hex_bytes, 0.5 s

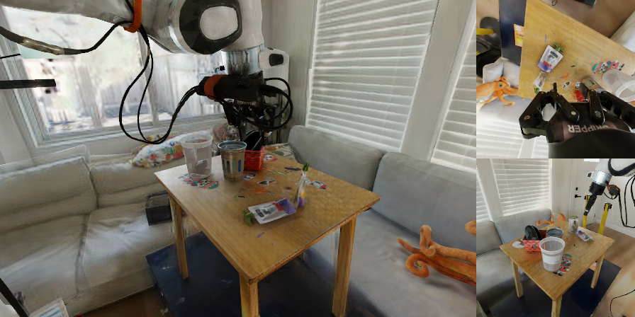R 35 179 567, 12 97 20, -83 -1 55, 60. Camera 385, -1 38 93, 100 3 0

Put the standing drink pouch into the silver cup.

6535AB8ED7C169B71150E
